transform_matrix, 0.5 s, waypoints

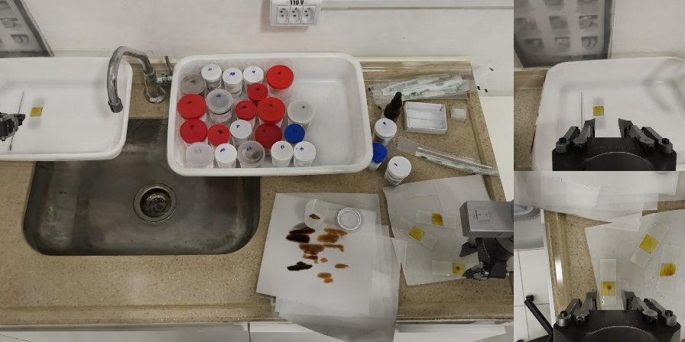R 320 -359 30, 0 0 -100, 100 -7 0, 33. L 595 455 95, 67 -4 -74, -8 -100 -1, 34. Camera 121 6 836, 43 -1 -90, -1 -100 0
right matrix: 0.074 0.997 -0.001 0.320 0.997 -0.074 -0.004 -0.359 -0.004 -0.001 -1.000 0.030; gripper: 0.033
left matrix: 0.739 -0.076 0.669 0.595 -0.064 -0.997 -0.043 0.455 0.670 -0.011 -0.742 0.095; gripper: 0.034

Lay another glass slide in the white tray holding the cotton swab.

right matrix: 0.087 0.996 -0.005 0.319 0.996 -0.087 -0.002 -0.360 -0.002 -0.005 -1.000 0.013; gripper: 0.034
left matrix: 0.743 -0.175 0.645 0.558 -0.136 -0.984 -0.111 0.417 0.655 -0.005 -0.756 0.121
